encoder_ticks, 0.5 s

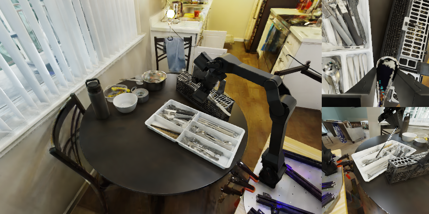R joints -9 106 109 -69 19 -15, 414 -119 243, 33 -37 -87, -3 -92 39, 16. Camera 124 561 733, 51 -58 -64, -76 -65 -2
1951,3256,3286,1261,2262,1881,16

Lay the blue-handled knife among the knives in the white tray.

1929,3482,3340,1108,2262,1911,0
